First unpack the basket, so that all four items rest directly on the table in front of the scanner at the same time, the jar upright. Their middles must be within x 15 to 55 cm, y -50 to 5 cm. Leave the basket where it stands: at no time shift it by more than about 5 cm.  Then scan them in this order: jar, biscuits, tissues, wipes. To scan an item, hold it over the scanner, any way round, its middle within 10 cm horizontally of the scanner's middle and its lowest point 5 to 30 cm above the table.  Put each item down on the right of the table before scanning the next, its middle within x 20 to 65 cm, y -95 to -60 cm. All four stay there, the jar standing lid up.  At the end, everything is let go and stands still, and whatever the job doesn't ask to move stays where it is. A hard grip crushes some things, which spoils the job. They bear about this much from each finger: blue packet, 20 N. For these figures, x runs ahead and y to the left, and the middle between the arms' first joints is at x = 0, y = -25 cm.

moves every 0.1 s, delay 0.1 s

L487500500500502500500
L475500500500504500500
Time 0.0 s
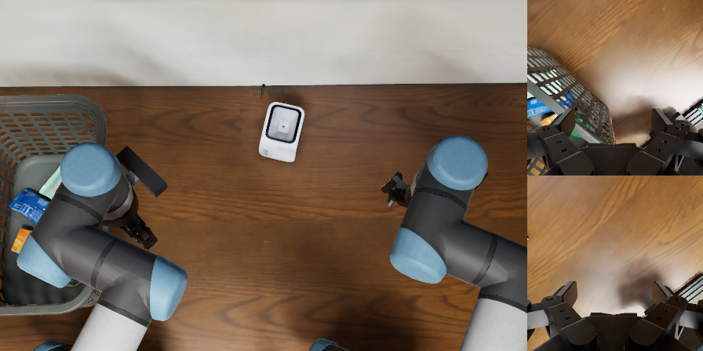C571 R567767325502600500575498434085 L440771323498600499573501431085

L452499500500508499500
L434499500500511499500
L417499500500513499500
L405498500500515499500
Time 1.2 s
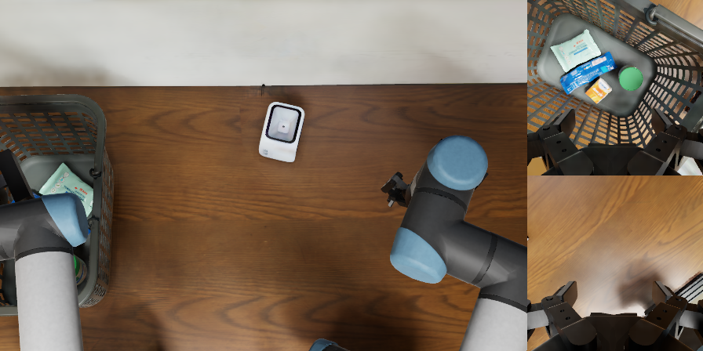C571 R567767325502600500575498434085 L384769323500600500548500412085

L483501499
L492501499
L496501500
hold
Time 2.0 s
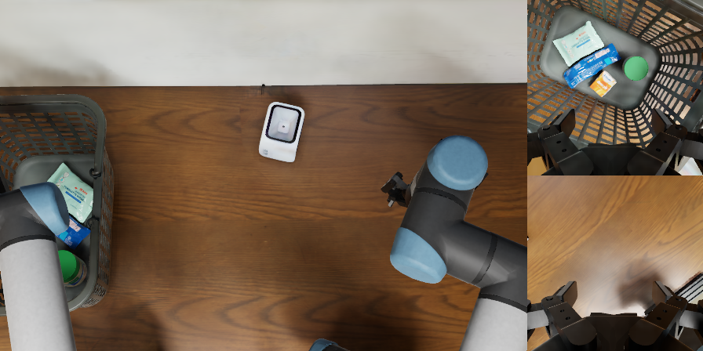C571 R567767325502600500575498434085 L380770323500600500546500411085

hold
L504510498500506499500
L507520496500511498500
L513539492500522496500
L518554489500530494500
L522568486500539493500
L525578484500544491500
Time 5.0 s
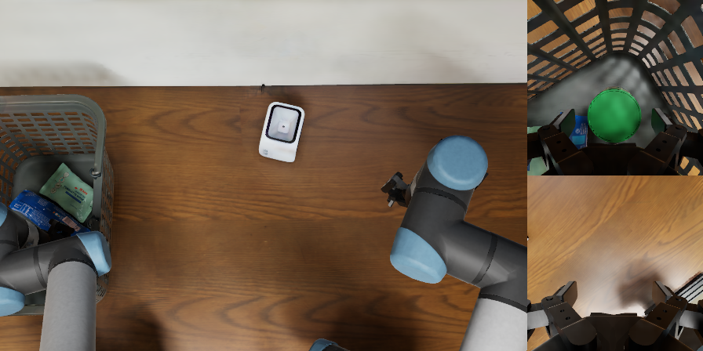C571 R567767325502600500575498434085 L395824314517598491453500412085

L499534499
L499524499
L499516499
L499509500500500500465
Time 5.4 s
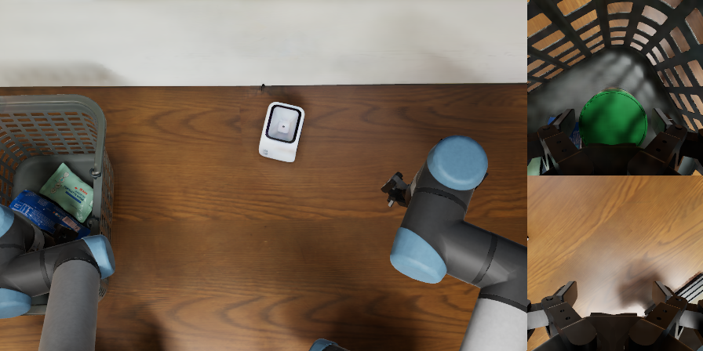C571 R567767325502600500575498434085 L395831313517598491453500412085

L499505500500500500465
L500502500500500500465
hold
L500501500500500500478
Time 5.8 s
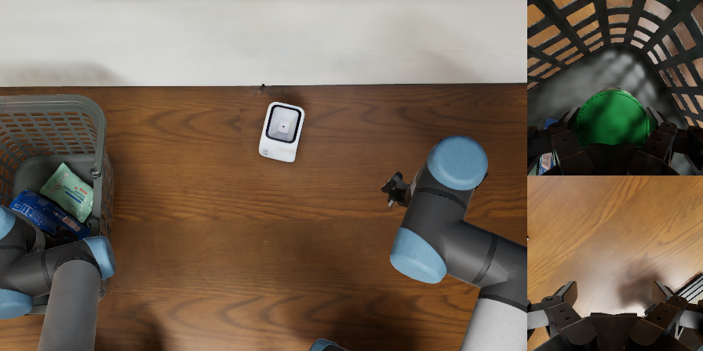C571 R567767325502600500575498434085 L395832313517598491453500412064

L500500500500500500486
L500500500500500500486
L500500500500500500486
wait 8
L500486500
L500472500
L500447500
L500425501
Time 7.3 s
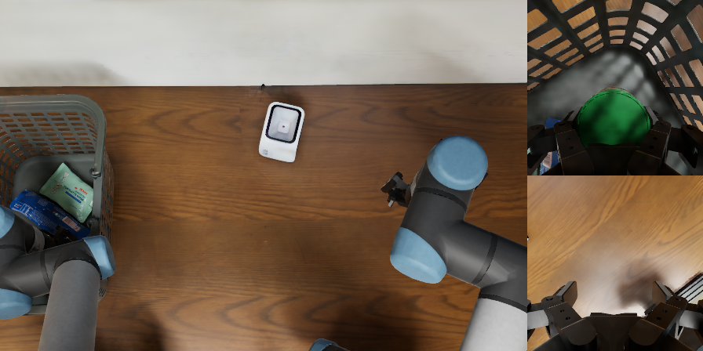C571 R567767325502600500575498434085 L395829313517598491453500412064

L500406501
L500393501
L501386501
L502382501
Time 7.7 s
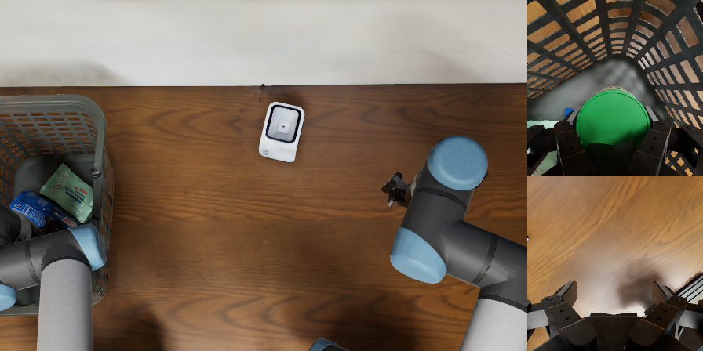C571 R567767325502600500575498434085 L394807314517598490453500412064

L511382507
L519383513
L536395526
L551407537500499500490
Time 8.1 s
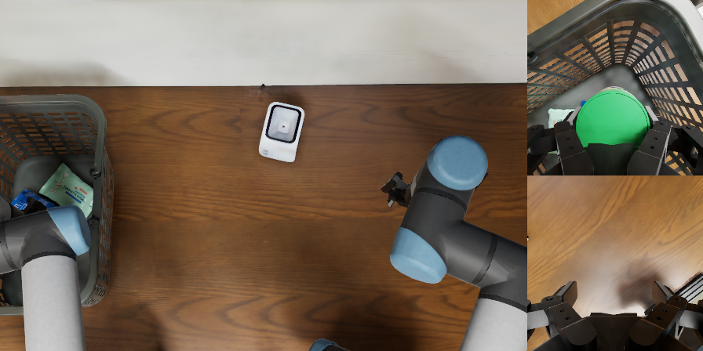C571 R567767325502600500575498434085 L397780316517598490453499412064

L567430548
L579450557500498500490
L587473563
L592490566500497500490
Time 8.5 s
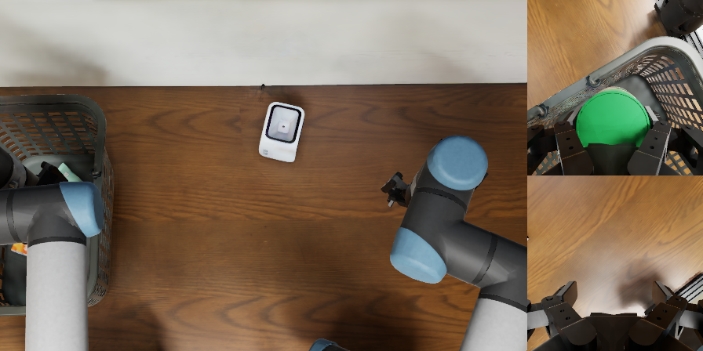C571 R567767325502600500575498434085 L413764328517598490454499411064

L592509567501497500490
L592523566501497500490
L587540563
L583553560501498500490
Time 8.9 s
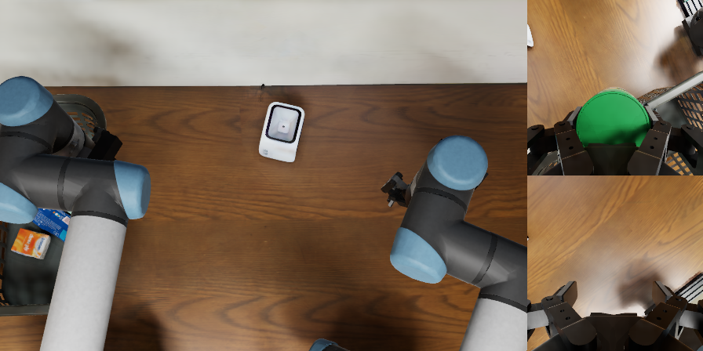C571 R567767325502600500575498434085 L434767344517598491456499410064

L576567554500498500490
L570578549
L564586545500498500490
L560591542
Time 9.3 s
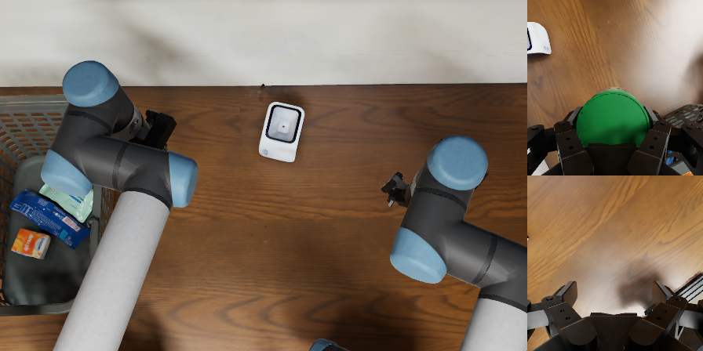C571 R567767325502600500575498434085 L452784357517598492458499409064

L556594539500498500490
L554595538
L546591532
L539587526500498500490
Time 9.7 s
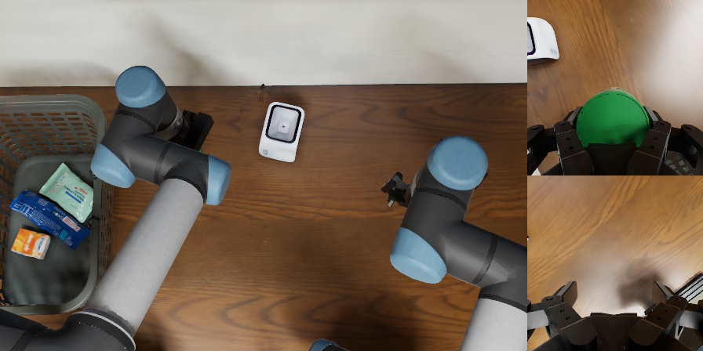C571 R567767325502600500575498434085 L465806367517598492459499409064

L529580519
L522575513
L515565508
L510557504
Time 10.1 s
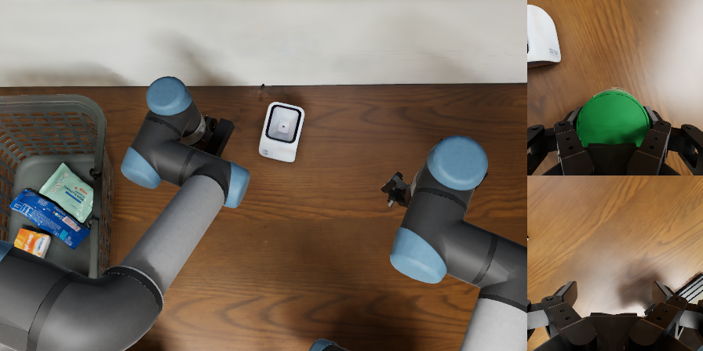C571 R567767325502600500575498434085 L471826371517598492460500408064

L506545502
L504536501
L502524500
L502515500
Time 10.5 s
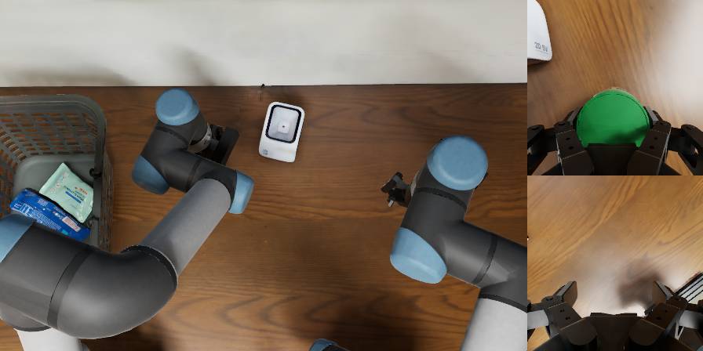C571 R567767325502600500575498434085 L473836372517598492460500408064

L502508500500500499521
L502503500500500499521
L501501500500500500521
L501500500500500500521
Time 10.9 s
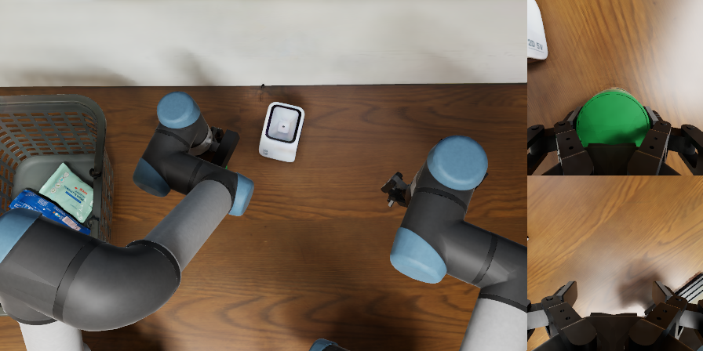C571 R567767325502600500575498434085 L473838372517598492460500408071

L500500500500500500514
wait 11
L500486500
L500472500
L497448499500500500482
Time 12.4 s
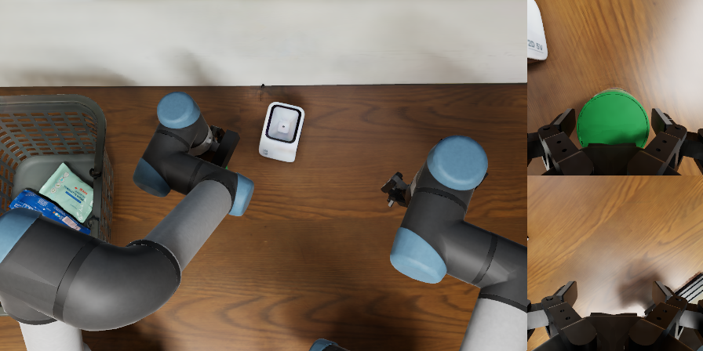C571 R567767325502600500575498434085 L473837372517598492460499408085

L494427498500500500482
L481413492499500501482
L469404487
L457402481498499502495
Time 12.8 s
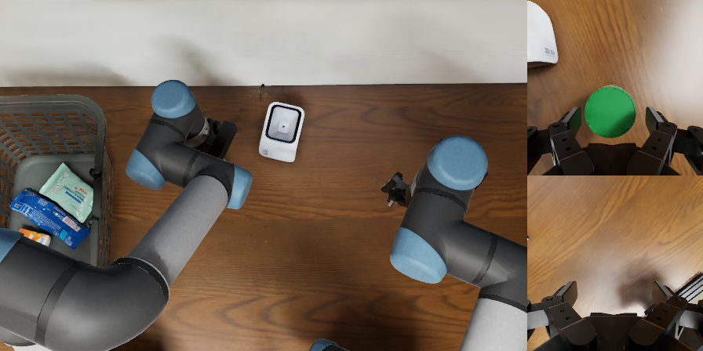C571 R567767325502600500575498434085 L470821370517598491460498408067

L448401477497499502500
L440404474497498502500
L435407471497498502500
L427415468496498503500
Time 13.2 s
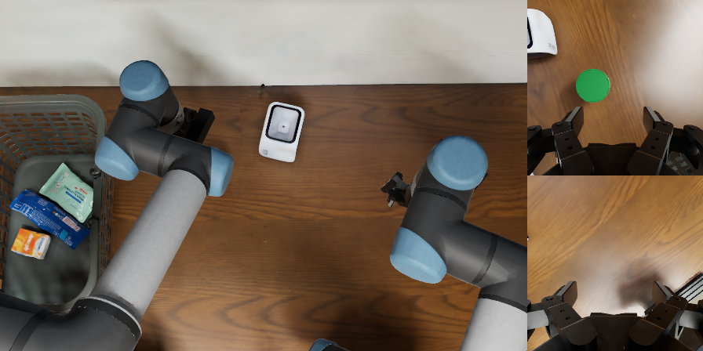C571 R567767325502600500575498434085 L458798365515598488461495408067

L421421465496498503500
L414433461496498503500
L408443458495498504500
L403458456495498504500
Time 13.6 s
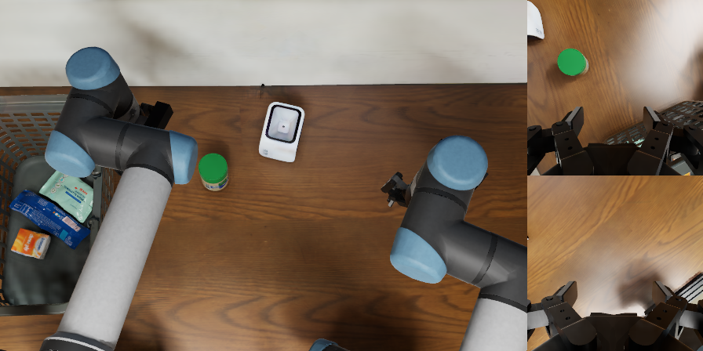C571 R567767325502600500575498434085 L439781357513598485463490408067

L399469454495498504500
L397480453495497504500
L396487452495497504500
L395495452495497504500
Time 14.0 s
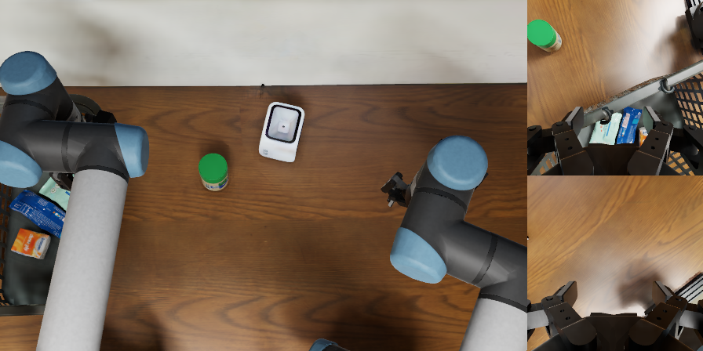C571 R567767325502600500575498434085 L414775346510597480465485408067

L395500451495497504500
L399516453494498504500
L403530455494498504500
L418553462495498503500
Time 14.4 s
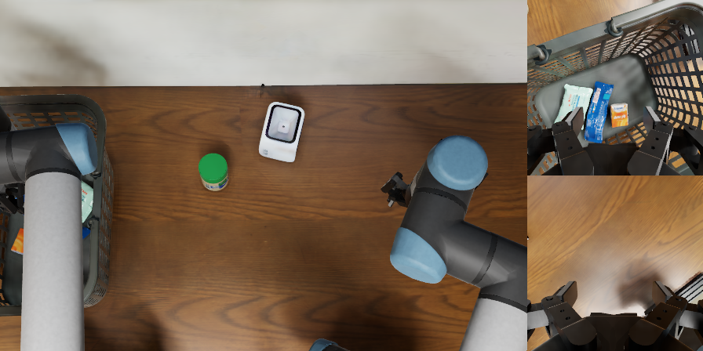C571 R567767325502600500575498434085 L390776335507597476468479408067

L431572468497499503500
L451590477
L467601484
L481604490
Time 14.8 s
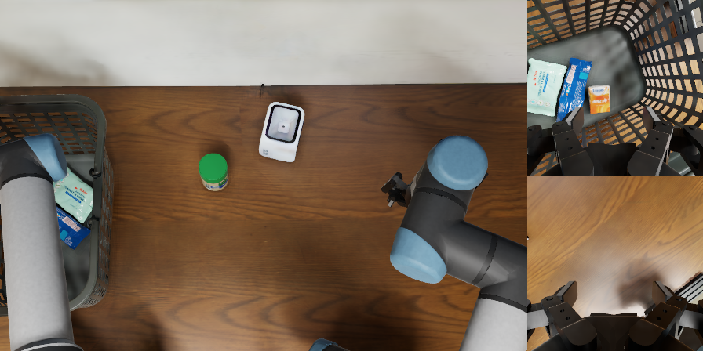C571 R567767325502600500575498434085 L374794328505596473469476408067

L490604494
L495590496
L497577497
L499553498
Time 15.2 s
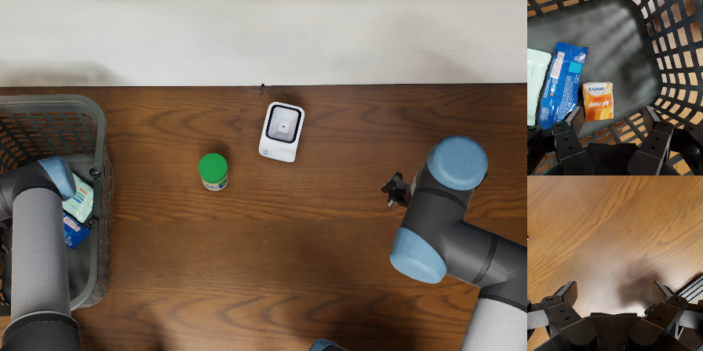C571 R567767325502600500575498434085 L372817327505596473469476408067

L499533498
L499518499
L499509499
L499505500
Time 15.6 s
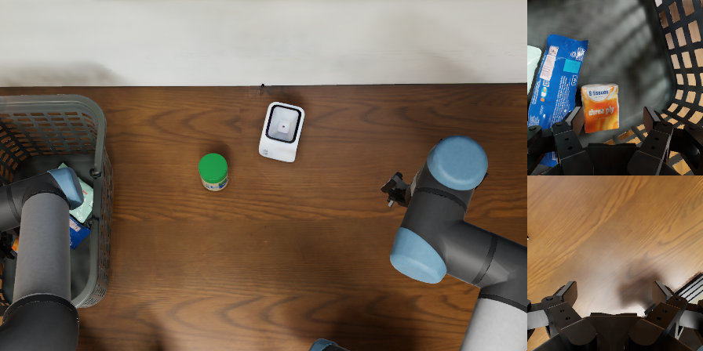C571 R567767325502600500575498434085 L372825327505596473469476408067

L499502500
hold
hold
hold
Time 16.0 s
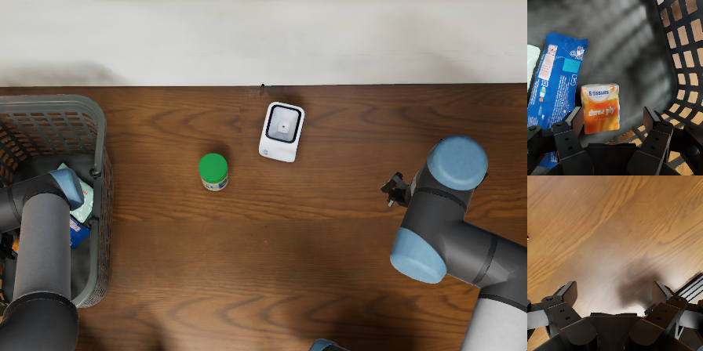C571 R567767325502600500575498434085 L371826327505596473469476408067

hold
L500511500
L499522501500501499500
L500533501
L500540500
L500538500
L501534500
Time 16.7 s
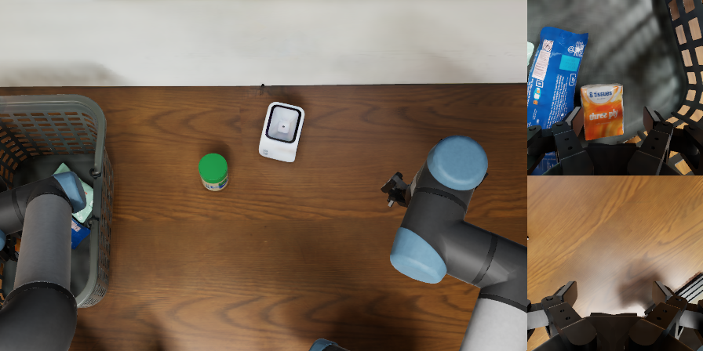C571 R567767325502600500575498434085 L371834327505596473468476408067

L501524500
L501515500
L501508500500500500466
L501504500500500500466
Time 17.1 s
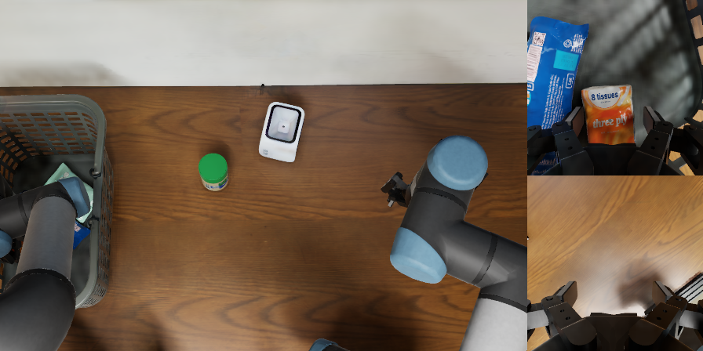C571 R567767325502600500575498434085 L371839327505596473468476408067

L501502500500500500466
hold
L501499500500500500479
L501499500500500499488
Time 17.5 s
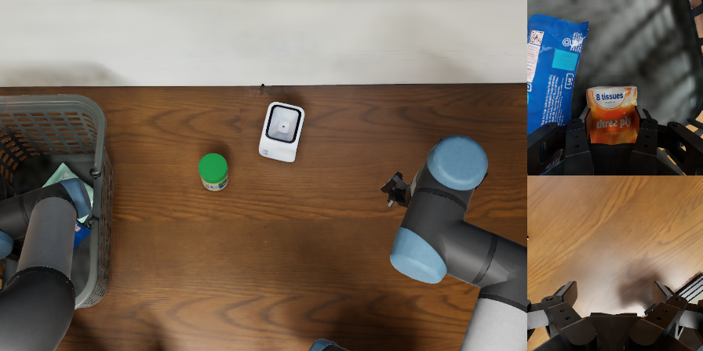C571 R567767325502600500575498434085 L371840327505596473468476408045

L501499500500500499488
L501499500500500499488
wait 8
L500485500
L500472500
L500448500
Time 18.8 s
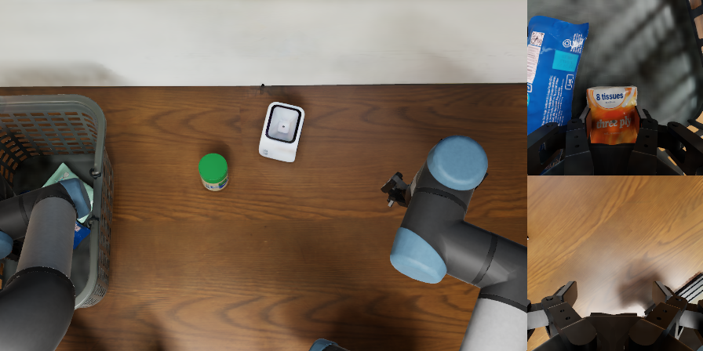C571 R567767325502600500575498434085 L371839327506596473468476408045

L499427501
L499408501
L499396501
L500388501
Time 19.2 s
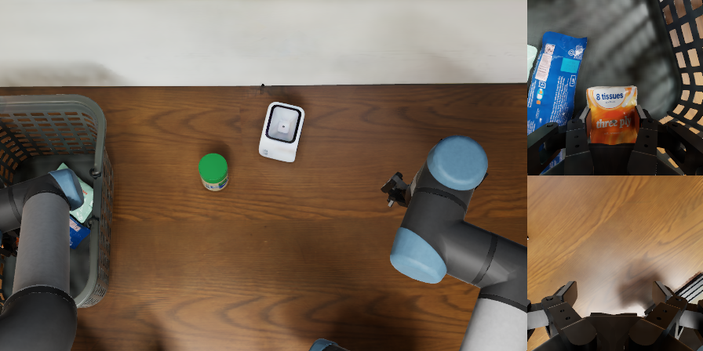C571 R567767325502600500575498434085 L371822327506596473468476408045

L501384500
L509383501
L518383501
L537393504501498501490
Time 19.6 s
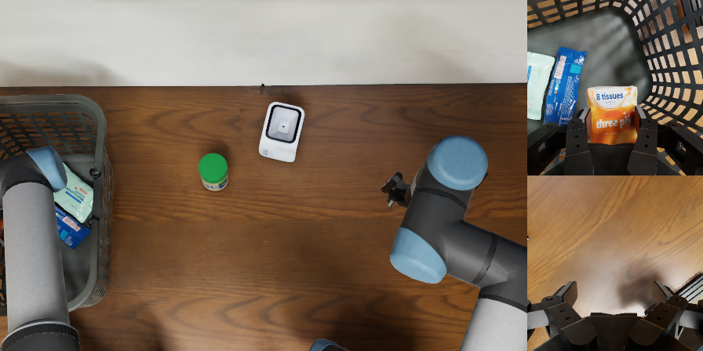C571 R567767325502600500575498434085 L372796327506596473468476408045

L555402506501497501490
L575423508501494501490
L590441510501492501490
L601460511501491500490
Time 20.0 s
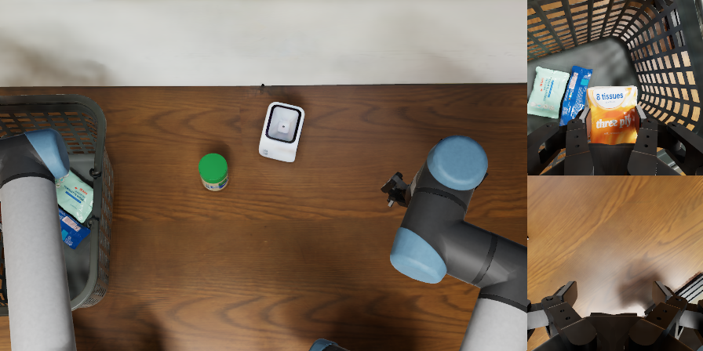C571 R567767325502600500575498434085 L386776329506596473471476407045

L607475512501491500490
L610487512501491500490
L612496512500491500490
L611507511500491500490
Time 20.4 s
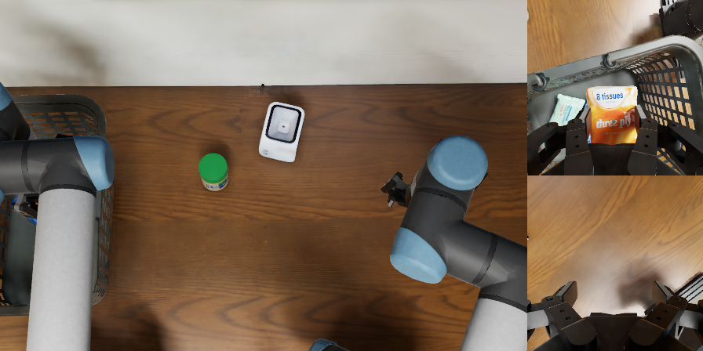C571 R567767325502600500575498434085 L411771333508596474478477405045

L610516511500491500490
L607529511500492500490
L603539510500492500490
L597551510501493500490
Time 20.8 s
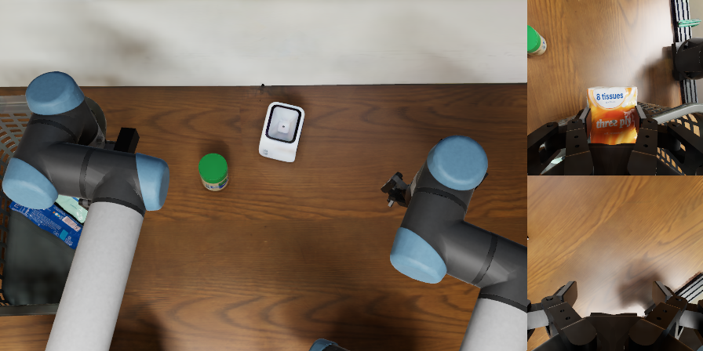C571 R567767325502600500575498434085 L438776336510596475485476404045

L592561509500493500490
L585570508500494500490
L580576508500494500490
L577580507500494500490
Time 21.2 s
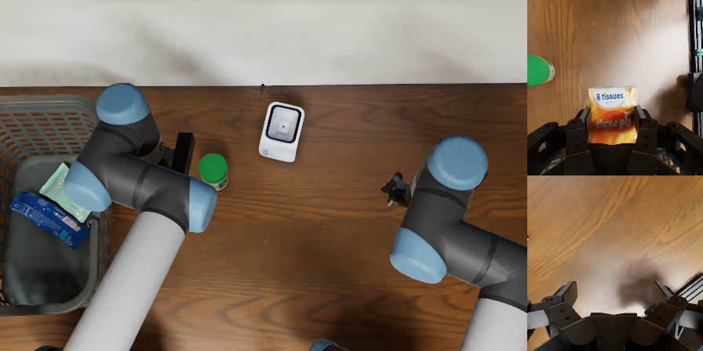C571 R567767325502600500575498434085 L459791339512596475491476403045

L575583507500494500490
L572584507500494500490
L569585507500494500490
L558581506500495500490
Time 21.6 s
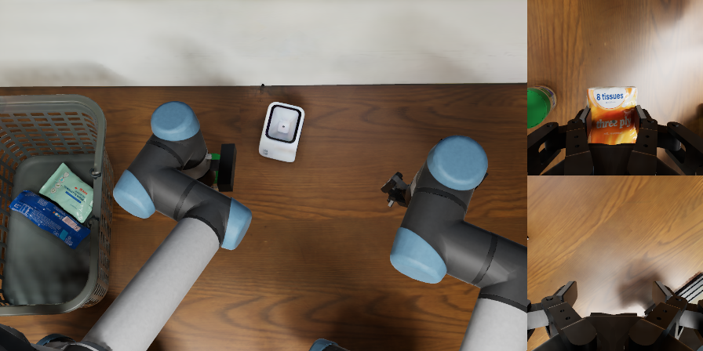C571 R567767325502600500575498434085 L477812341513596476496476403045

L548577504500496500490
L535572503500497500490
L525568502
L516558501
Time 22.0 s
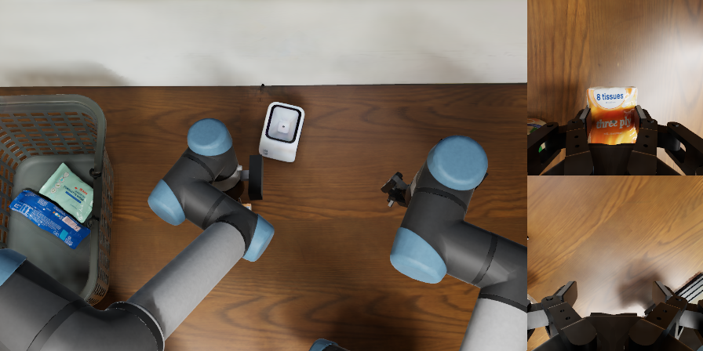C571 R567767325502600500575498434085 L488830342513596476499476403045

L510550500
L505540500
L503531500
L502521500
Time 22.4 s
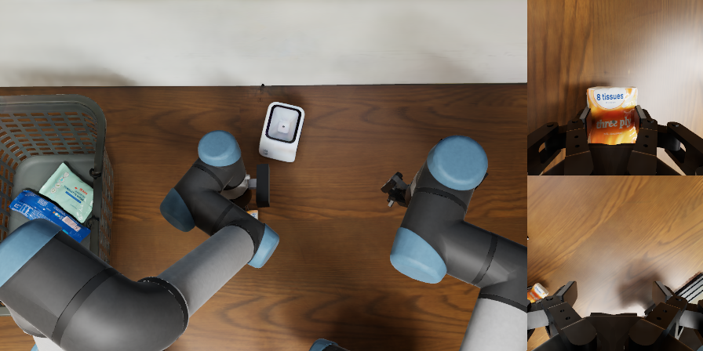C571 R567767325502600500575498434085 L490842342514596476499476403045

L501512500
L501506500500500500529
L501502500500500500529
L501500500500500500529
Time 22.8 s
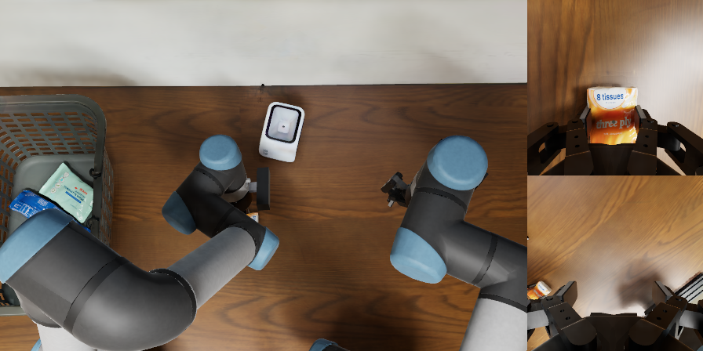C571 R567767325502600500575498434085 L490846342514596476499476403045

L501499500500500500529
L501498500501500500521
L501498500501500500507
hold
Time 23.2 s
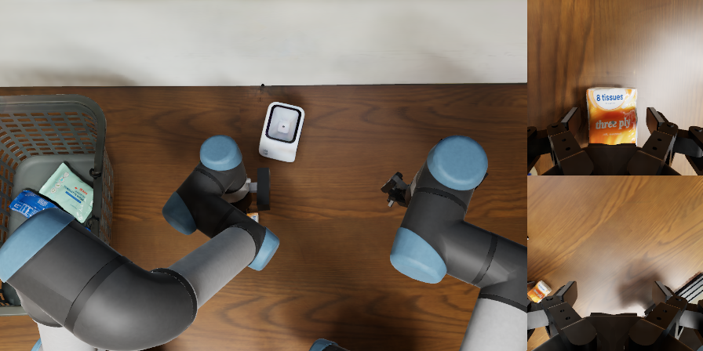C571 R567767325502600500575498434085 L490846342514596476499476403074

hold
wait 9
L499488500
L499474500
L496452500499500500511
